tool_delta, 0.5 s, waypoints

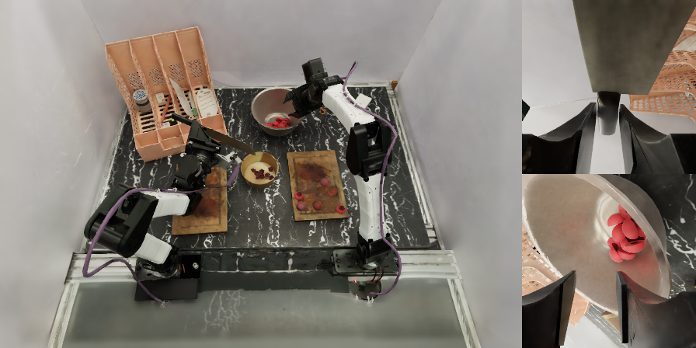R 102 841 739, -24 83 50, 45 55 -70, 41. L -204 743 574, 12 -4 99, -31 95 8, 22. Camera 971, -1 88 48, 100 1 0

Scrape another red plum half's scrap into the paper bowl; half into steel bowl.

R501495498502500499501 L500500500500500500478
